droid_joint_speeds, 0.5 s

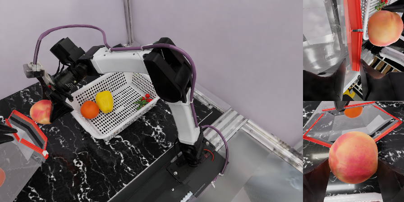R joints 24 108 89 -22 -58 -33, 376 7 200, 2 93 -36, 100 -5 -7, 74. L joints -8 114 108 -71 46 -19, 363 125 206, 5 -74 -67, 7 -67 74, 25. Camera -126 2 698, 48 -42 -77, -66 -75 0

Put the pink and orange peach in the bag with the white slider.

[0.17, 0.16, -0.19, 0.50, 0.14, 0.17, 0.39, 0.00, 0.00, 0.00, 0.00, 0.00, 0.00, 1.00]
